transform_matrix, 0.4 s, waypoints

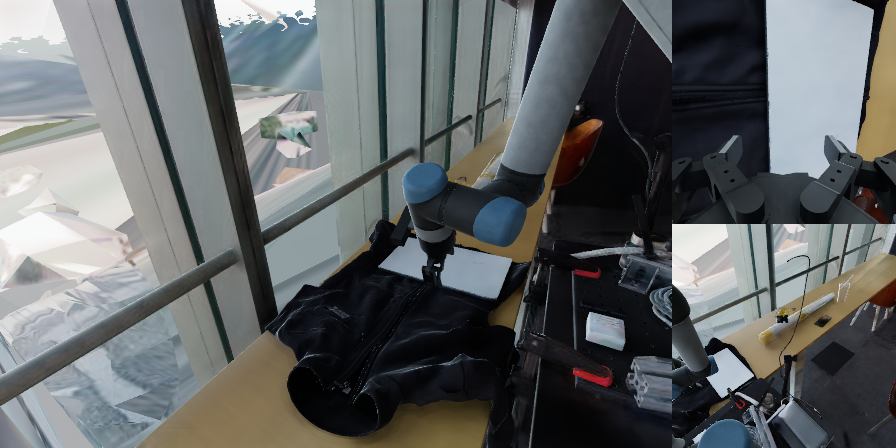R 470 -76 75, 0 -47 -88, 1 -88 47, 85. Camera 265 581 510, 56 -72 -42, -81 -58 -9
matrix: 1.000 0.007 0.000 0.470 0.006 -0.881 -0.474 -0.076 -0.004 0.474 -0.881 0.075; gripper: 0.085

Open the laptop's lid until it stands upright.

matrix: 1.000 0.007 0.000 0.471 0.006 -0.881 -0.473 -0.081 -0.004 0.473 -0.881 0.058; gripper: 0.030
